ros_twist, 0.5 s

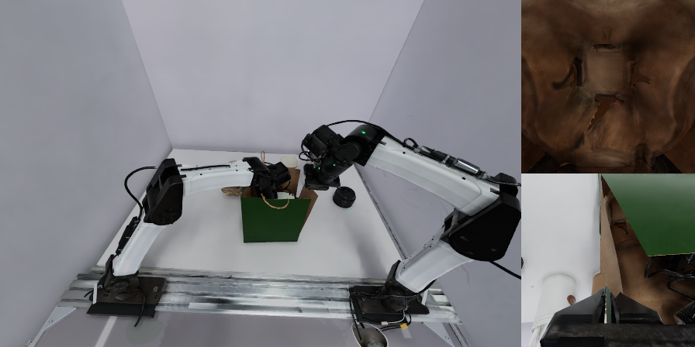R 256 -154 252, 36 16 -92, -8 99 14, 4. L 246 -40 99, 4 -26 -96, -100 -8 -1, 70. Camera -177 12 696, 74 0 -67, 3 -100 3

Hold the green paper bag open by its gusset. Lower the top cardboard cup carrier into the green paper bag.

right_twist: {linear: {x: 0.002, y: -0.003, z: 0.000}, angular: {x: -0.01, y: 0.00, z: -0.01}}
right_gripper: {position: 0.003}
left_twist: {linear: {x: 0.000, y: 0.000, z: -0.001}, angular: {x: 0.00, y: 0.00, z: 0.00}}
left_gripper: {position: 0.066}
